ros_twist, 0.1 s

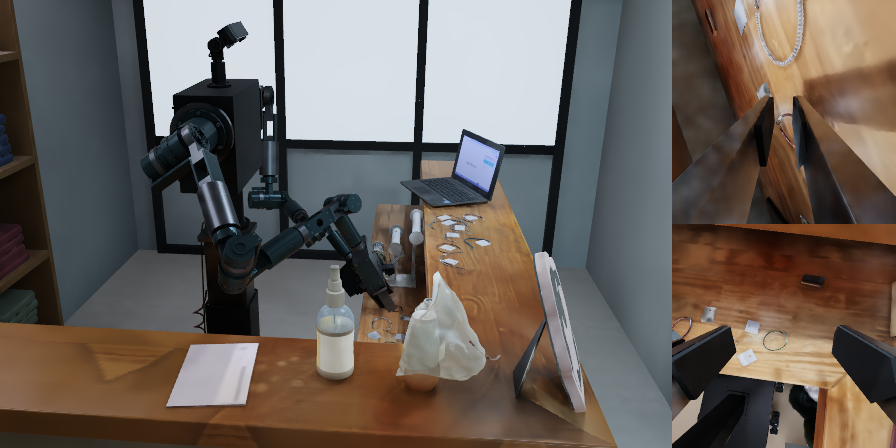R 492 -310 -43, 49 6 -87, 13 -99 0, 80. L 473 -82 -168, 64 -39 -66, -56 35 -75, 14. Camera 518 -1837 712, -10 93 -34, 99 10 0

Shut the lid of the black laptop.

right_twist: {linear: {x: 0.000, y: 0.000, z: 0.000}, angular: {x: 0.00, y: 0.00, z: 0.00}}
right_gripper: {position: 0.080}
left_twist: {linear: {x: -0.045, y: 0.026, z: 0.042}, angular: {x: -0.03, y: 0.00, z: 0.01}}
left_gripper: {position: 0.014}
